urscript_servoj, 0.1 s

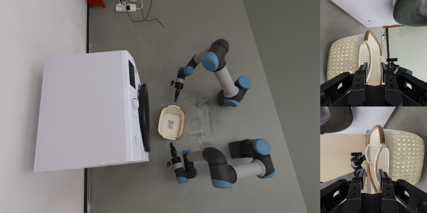R joints -222 -47 115 -93 -24 -68, 531 -243 185, 34 92 -17, -5 -17 -99, 26. L joints -179 -26 99 -195 -165 -27, 622 156 189, 16 -96 -22, -7 -23 97, 25. Camera 728 265 1712, -3 -29 -96, -99 11 0
servoj([-3.8707, -0.8151, 2.0018, -1.6235, -0.4132, -1.1816]) # right
rq_move(178) # right
servoj([-3.1237, -0.4602, 1.7220, -3.3990, -2.8755, -0.4789]) # left
rq_move(179) # left

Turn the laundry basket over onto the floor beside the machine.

servoj([-3.8587, -0.8113, 2.0066, -1.6441, -0.4024, -1.1681]) # right
rq_move(177) # right
servoj([-3.1336, -0.4503, 1.7133, -3.4294, -2.8702, -0.5086]) # left
rq_move(180) # left
